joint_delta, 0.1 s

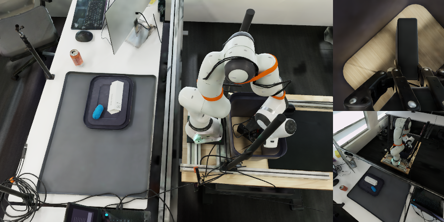R joints 73 -8 99 -157 31 137 3, 26 306 75, -26 -24 -93, -77 63 5, 27. Camera 609 -148 1454, -45 -3 -89, -7 100 0

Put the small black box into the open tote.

R489474534488523541502473
